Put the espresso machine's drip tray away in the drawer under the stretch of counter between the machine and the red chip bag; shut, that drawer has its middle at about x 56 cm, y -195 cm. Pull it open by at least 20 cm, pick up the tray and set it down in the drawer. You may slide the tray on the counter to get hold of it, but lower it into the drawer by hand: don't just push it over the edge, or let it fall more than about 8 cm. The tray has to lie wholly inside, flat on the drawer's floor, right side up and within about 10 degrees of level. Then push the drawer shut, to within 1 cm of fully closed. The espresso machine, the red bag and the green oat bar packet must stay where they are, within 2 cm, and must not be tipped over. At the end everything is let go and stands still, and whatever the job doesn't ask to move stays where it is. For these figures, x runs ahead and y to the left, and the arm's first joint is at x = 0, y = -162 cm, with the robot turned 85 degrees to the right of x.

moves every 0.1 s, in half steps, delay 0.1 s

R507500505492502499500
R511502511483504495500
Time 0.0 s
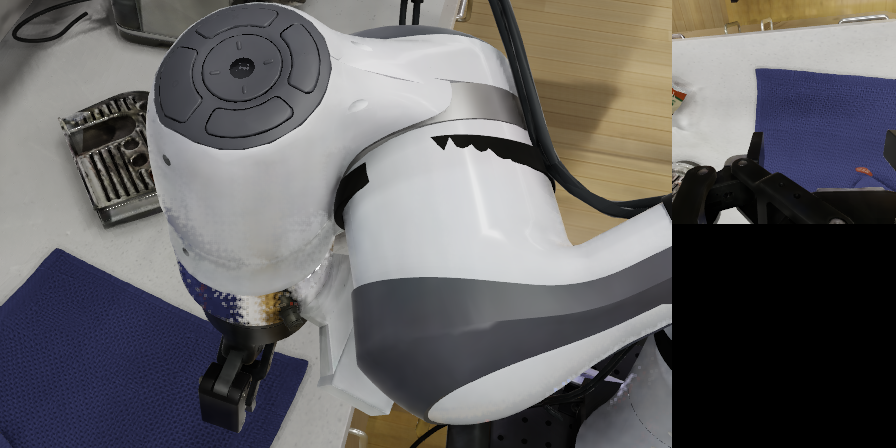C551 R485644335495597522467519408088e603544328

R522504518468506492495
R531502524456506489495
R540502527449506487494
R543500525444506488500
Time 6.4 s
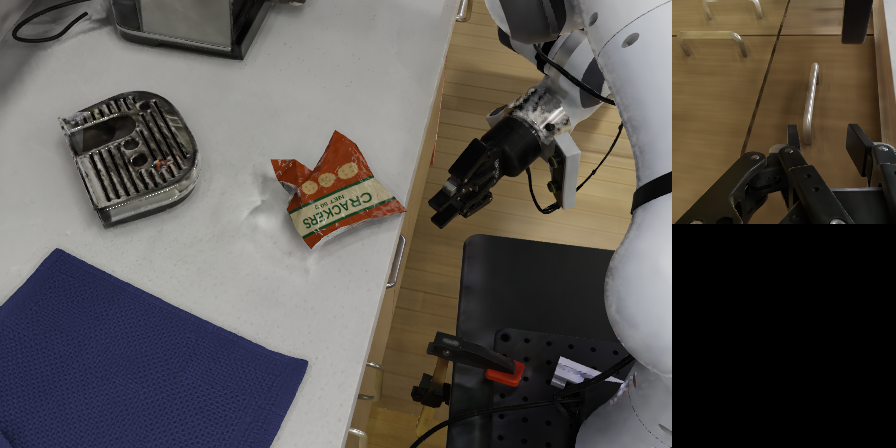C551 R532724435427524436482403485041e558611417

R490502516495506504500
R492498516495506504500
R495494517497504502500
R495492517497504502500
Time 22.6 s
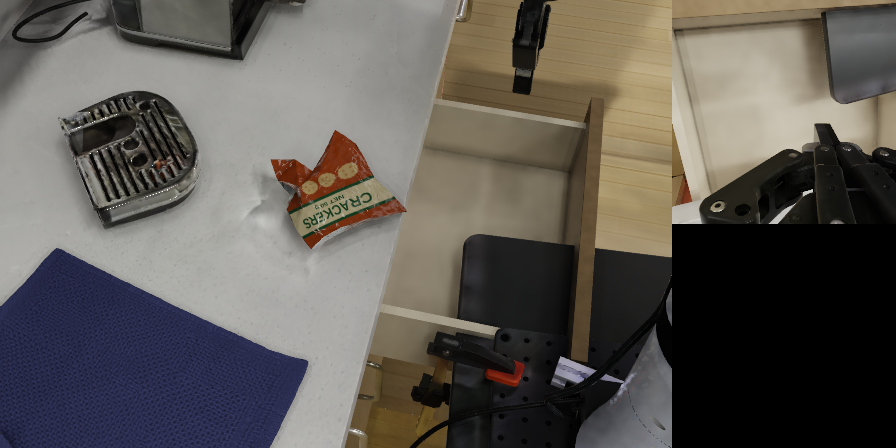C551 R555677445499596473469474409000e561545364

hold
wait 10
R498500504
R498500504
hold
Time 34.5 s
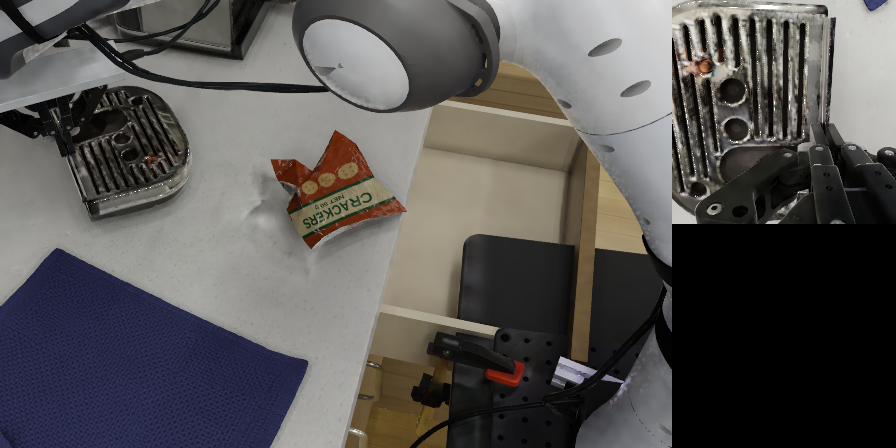C551 R418682427499600499410498456006e514576365

R515342496502504496495
R516380500503504495495
R517422505505504493495
R518460506507504492495
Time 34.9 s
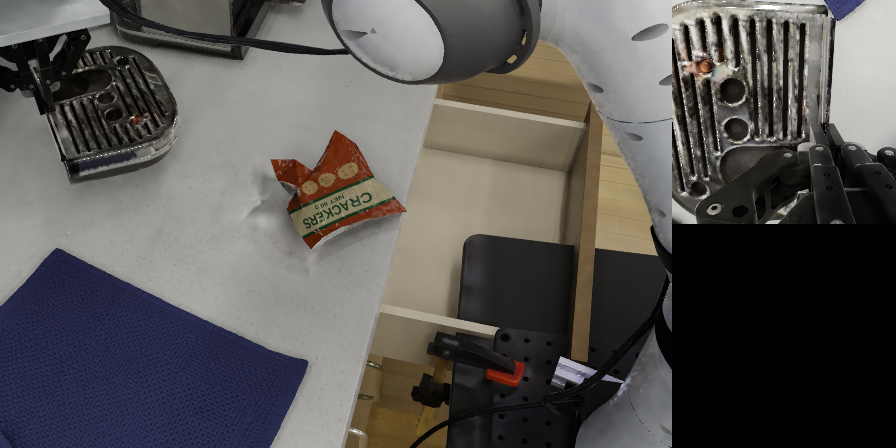C551 R417664425497600497410496456006e518570363

R516482508507504492495
R515486509507502492495
R515486509507502492495
R512484506505502493495
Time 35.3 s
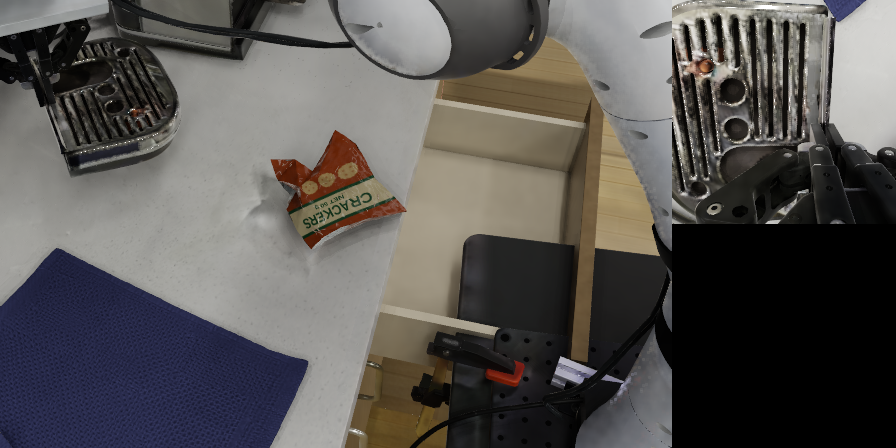C551 R418662426498600498410498457006e518569363

R505484503
R501486502
R500490500
R502494499
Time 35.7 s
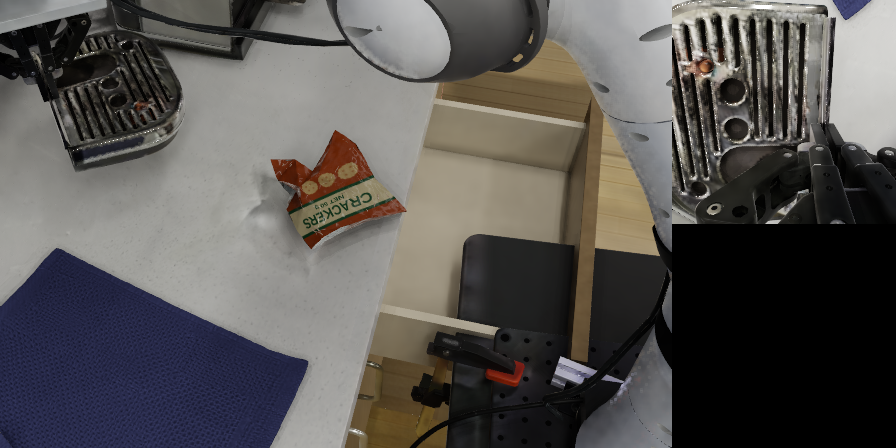C551 R419661426501600500409501458006e518569363

hold
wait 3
R527500502498494501495
R551498506498488501495
R579496509498482501495
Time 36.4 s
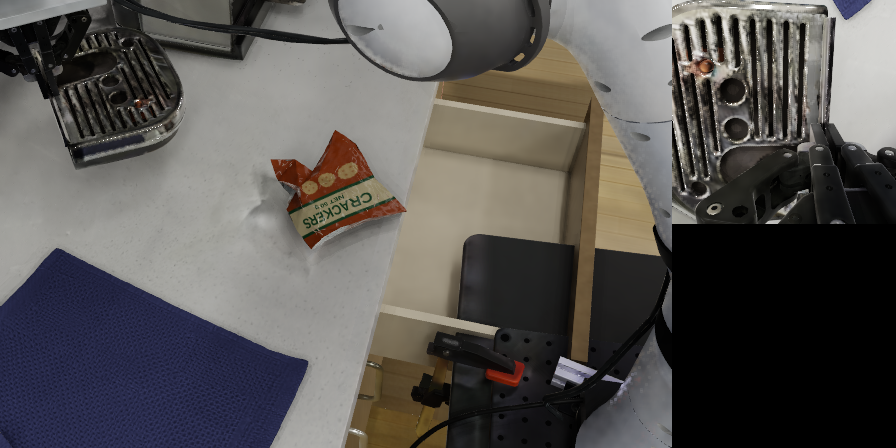C551 R420660427501600500410501457006e519568362

R597492510498476501495
R604492509498474504495
R579494504499478506495
R580494501498478507495
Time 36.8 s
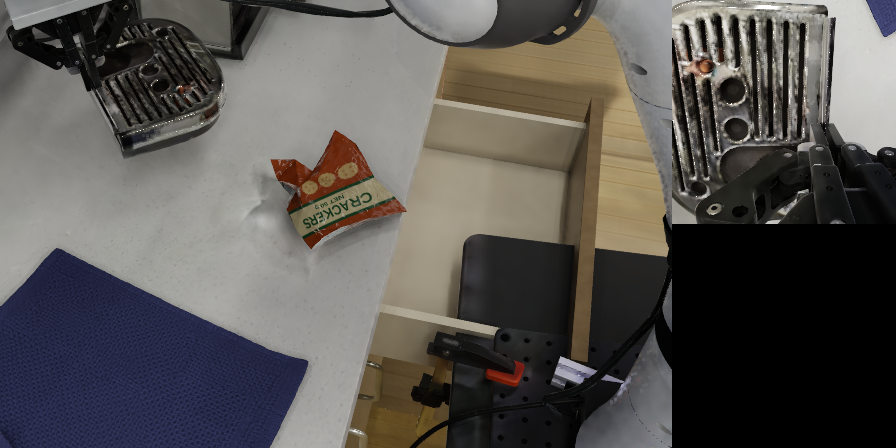C551 R433659429503600499413502450006e525562362

R582496501499476506495
R592496504499474506495
R575498504501478507495
R578496502501478507495
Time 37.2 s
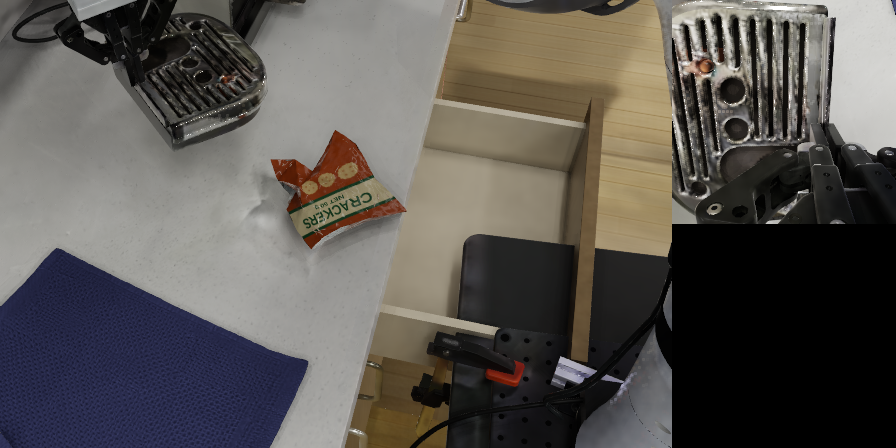C551 R446658430504600498419502442006e534555360

R582496501501476507495
R591496502501474507495
R574496503501478507495
R577494500501478507495
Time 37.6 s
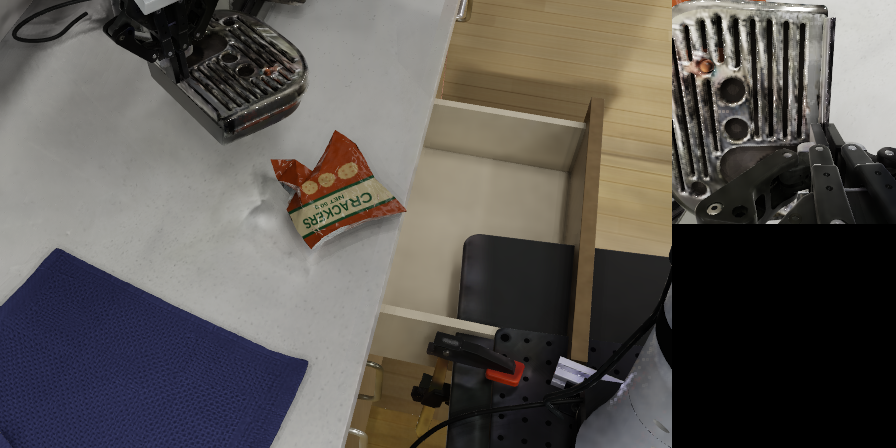C551 R458658430504600497424501435006e541550359

R580494501503476508495
R590496500503474508495
R571496500503478508495
R574496497503480508495
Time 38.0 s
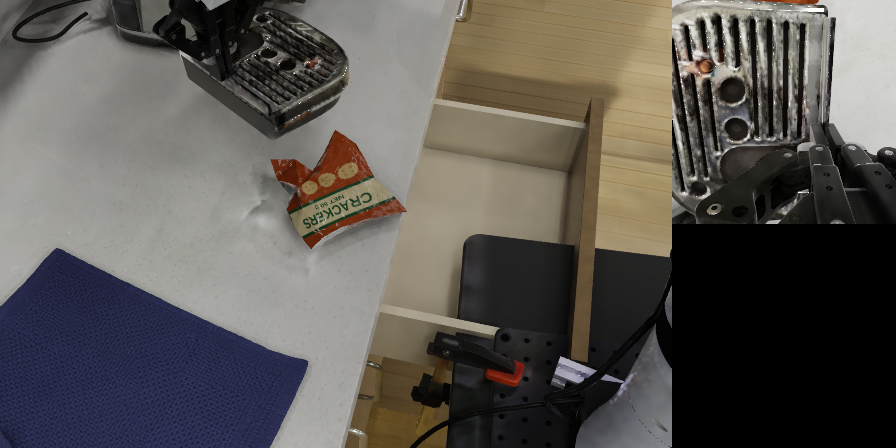C551 R469657431504600497429501429006e548546357

R577496498503478508495
R587496497503476508495
R570496498503480508495
R573494499505480509495
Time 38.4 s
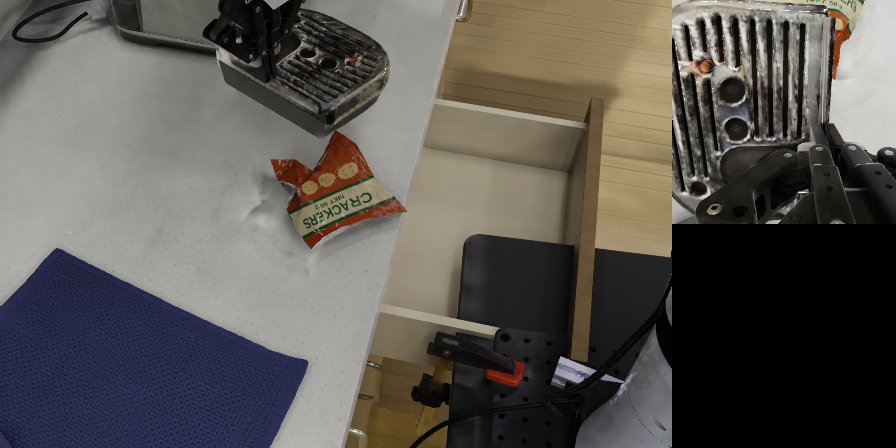C551 R481657430505600496435500424006e556543355

R576494496505478509495
R585496494505476509495
R569496497505480509495
R570496495505482509495
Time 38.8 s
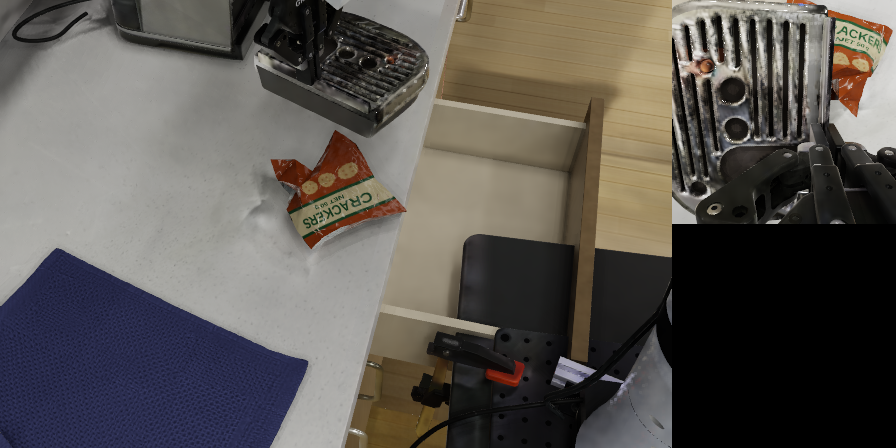C551 R493658429505600496441500419006e564541352

R573496493506480511495
R583496493506478511495
R566496496506482511495
R570494495506482511495
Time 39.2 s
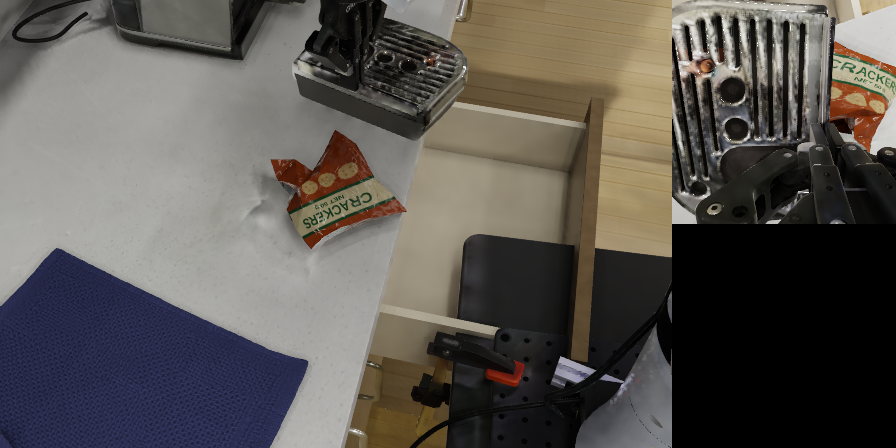C551 R504658427505600496447499415006e572540348

R573494496507480509495
R582496497507478509495
R563494499507482509495
R567496501507482509495
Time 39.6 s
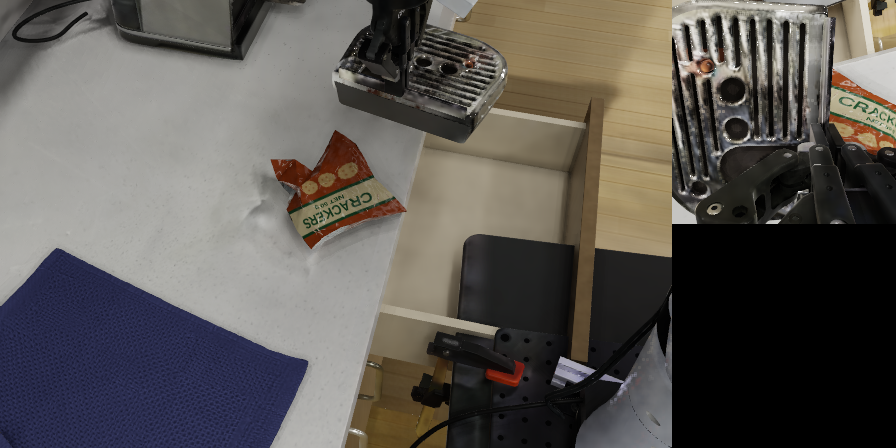C551 R517659426505600496454499411006e581539344

R569498504507480509495
R580500508507478509495
R563500509507482509495
R564504516509482511495
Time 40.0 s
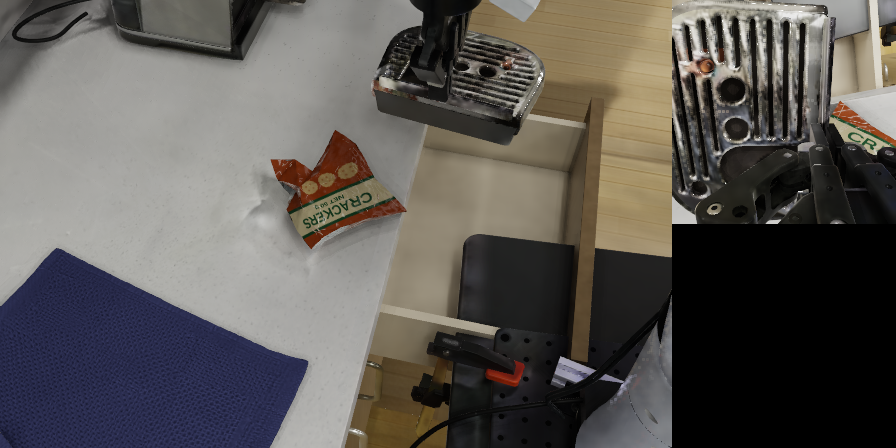C551 R528660425505600496460499408006e588540340

R564508523510480510495
R573514531510478510495
R556510529510482510495
R551520539510484510495
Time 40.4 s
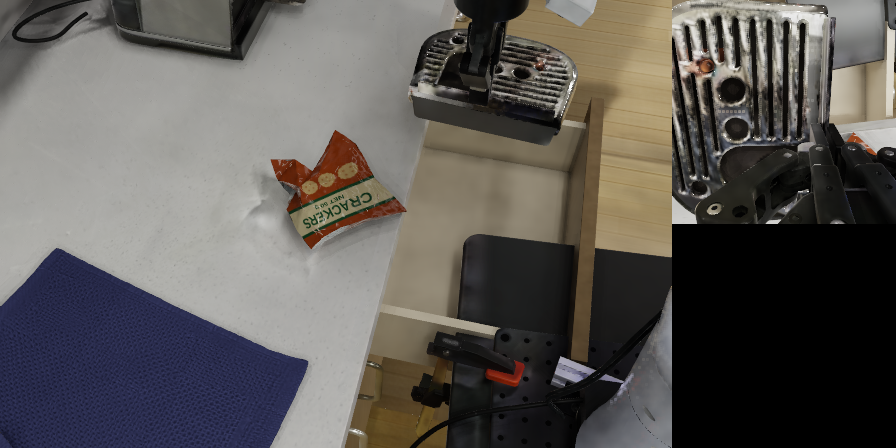C551 R540662426504600497467499406006e592541338

R544532546511484507495
R549544556511482507495
R538538551509486505495
R530554548508488504495
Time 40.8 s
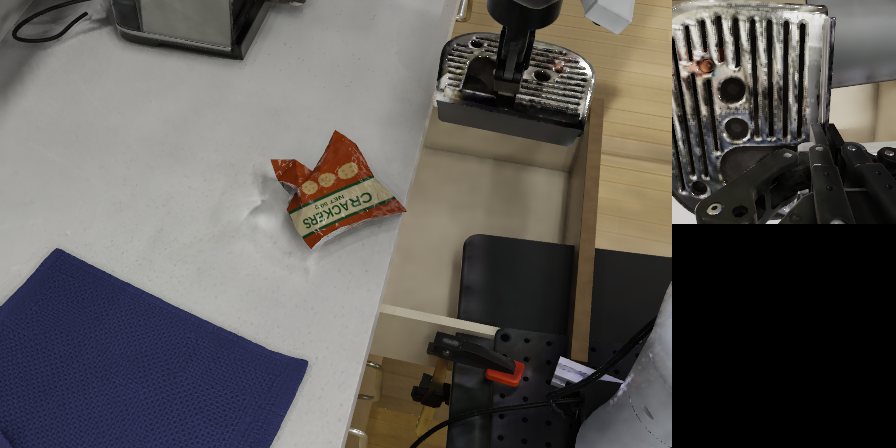C551 R547667429501600499472499404006e593541339

R521570542507490502495
R515586539507490502495
R509572534507494502495
R502576532504496502495
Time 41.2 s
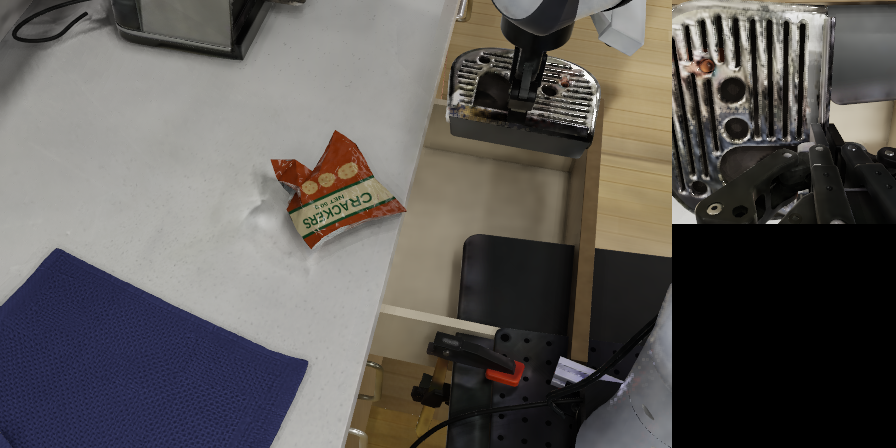C551 R552677432501600500476500403006e588540345

R496580531505496503495
R495592529505496503495
R498576530506496501495
R506580531506496498495
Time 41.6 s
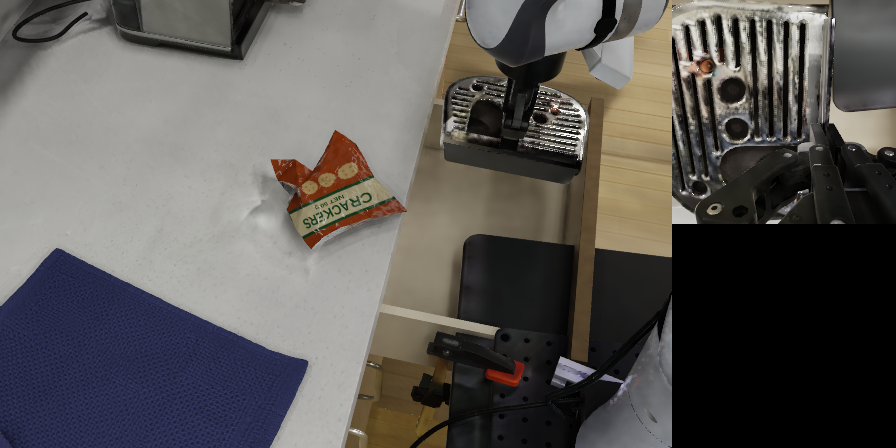C551 R551688432499600498476498403006e577541353

R509584534508498497495
R509592537509498498495
R510574538509496495495
R514580540509496493495
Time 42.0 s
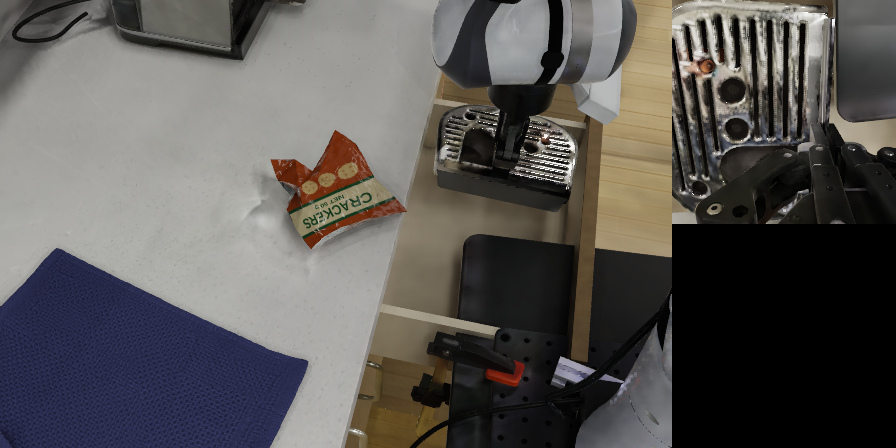C551 R550700431498600497476497403006e563544362

R517586540509496495495
R515584539510498497495
R519584536510498497495
R517578535509498495495
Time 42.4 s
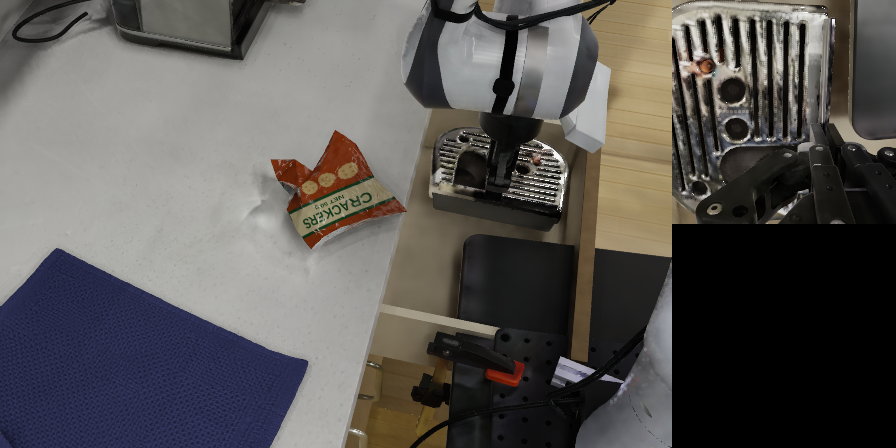C551 R549711431499600498477498403006e553550371

R516568533510498497495
R515558532510498497495
R514550530510498497495
R515540529510500497495
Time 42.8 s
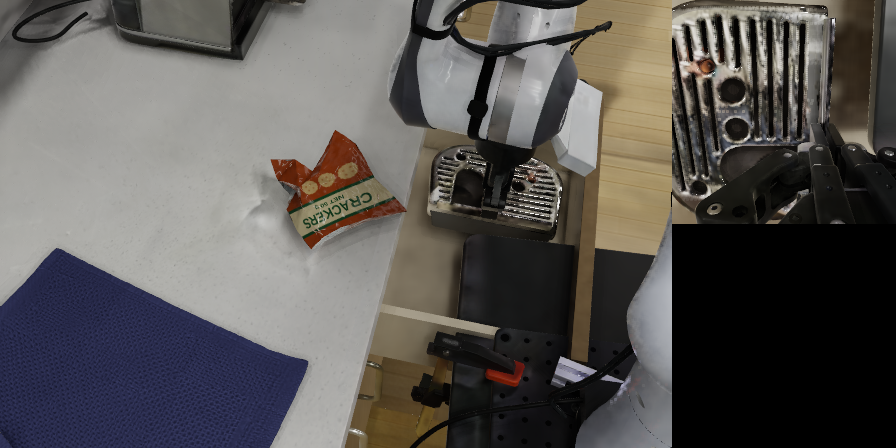C551 R550720432499600499477499403006e549556380

R514528527509500498495
R515524526509500498495
R516522523509500498495
R516522523510500497495
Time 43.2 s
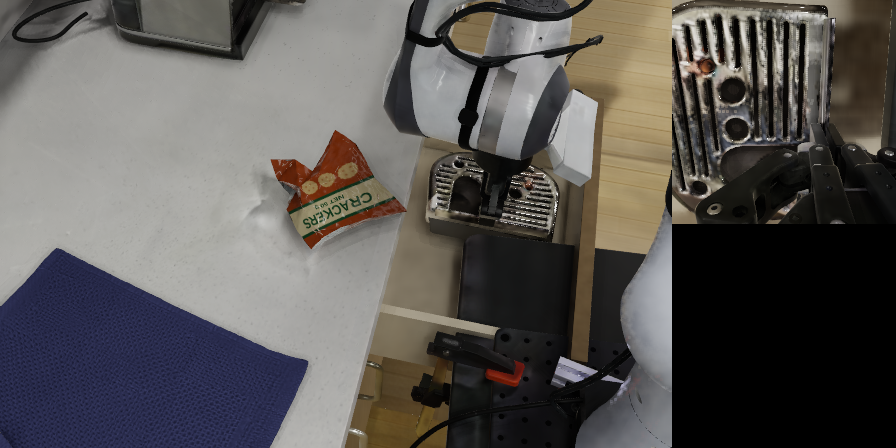C551 R550724433499600500477500403006e549560385

R516524520510500497495
R516524520509500495495
R518520519508500497495
R516516518506500498495
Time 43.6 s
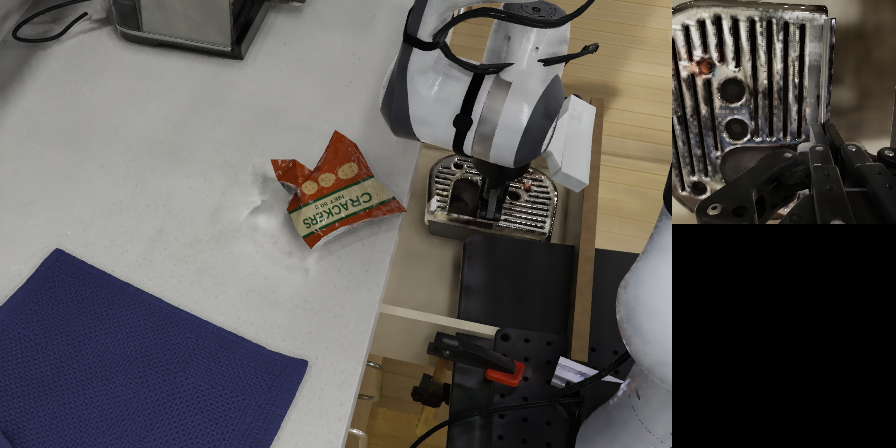C551 R549726433500600501477501403006e549561387

R518514516506500498495
R517512515506498498495
R517512515505498496495
R517512515505500496495
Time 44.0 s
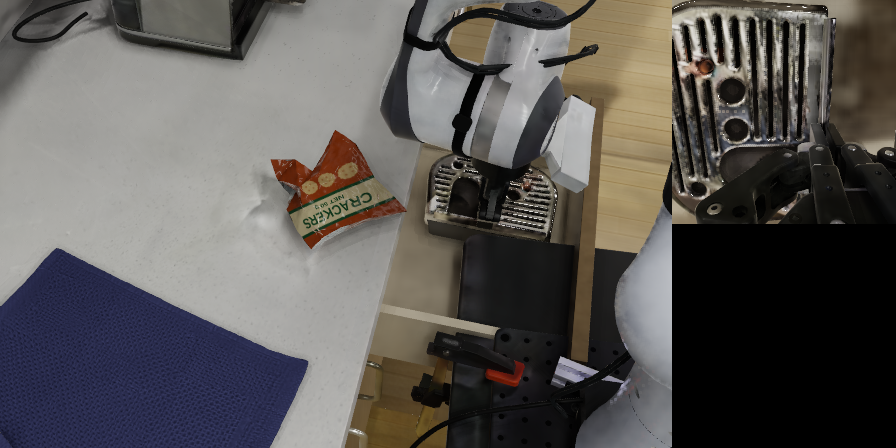C551 R550727434499600502477502403006e550562388

R516510513
R512508508
R508504504
hold
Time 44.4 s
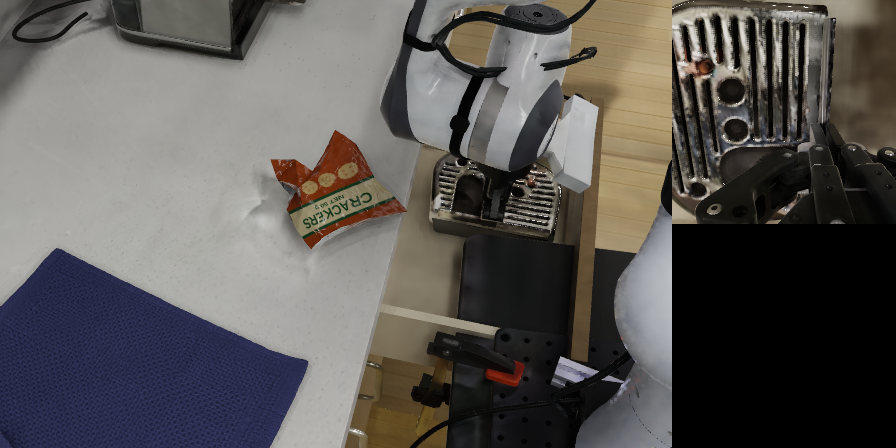C551 R551728436501600504477504403006e549563389

hold
R499502496
R499502496
R499502496
R499502496
R499502496
R499502496
R499500496
R499500496
R499500496
R499500496
R499500496
R499500496
R499500496
R499500496
R499496496500500500522
R499490496500500500522
